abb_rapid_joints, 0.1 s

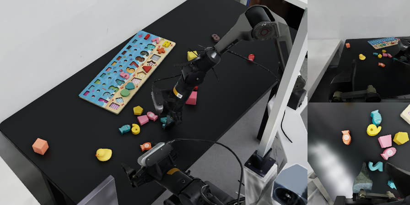R joints 49 114 -63 -1 21 -4, 276 30 23, 22 29 -93, 80 -61 0, 53. L joints -7 -1 3 -3 19 2, 175 270 170, 94 -15 -31, -16 -99 -1, 100. Camera -267 723 1117, 43 -50 -75, -77 -64 -1
T_ROB_R: MoveAbsJ [49.3,114.4,-63.4,-0.8,20.6,-3.9], vmax, fine, tool0;
T_ROB_R: g_MoveTo 53.0;
T_ROB_L: MoveAbsJ [-7.4,-1.4,2.6,-3.4,19.4,2.3], vmax, fine, tool0;
T_ROB_L: g_MoveTo 100.4;

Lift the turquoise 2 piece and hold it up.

T_ROB_R: MoveAbsJ [49.0,115.2,-62.9,0.2,19.3,-4.3], vmax, fine, tool0;
T_ROB_R: g_MoveTo 51.9;
